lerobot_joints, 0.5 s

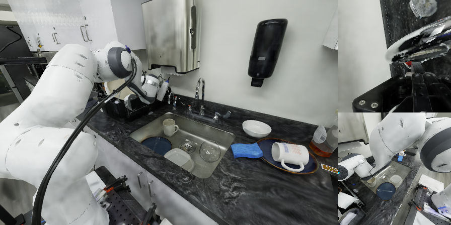R joints 34 51 -11 -76 -74 150 14, 814 315 95, 81 -23 -55, -53 14 -84, 0. Camera 23 -374 489, 65 61 -45, 66 -75 -5
{"j1.pos": 33.6, "j2.pos": 51.0, "j3.pos": -10.9, "j4.pos": -75.6, "j5.pos": -74.1, "j6.pos": 150.0, "j7.pos": 14.0, "grip.pos": 0}

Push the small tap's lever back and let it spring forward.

{"j1.pos": 33.4, "j2.pos": 51.4, "j3.pos": -10.9, "j4.pos": -75.1, "j5.pos": -74.0, "j6.pos": 150.4, "j7.pos": 13.8, "grip.pos": 0}
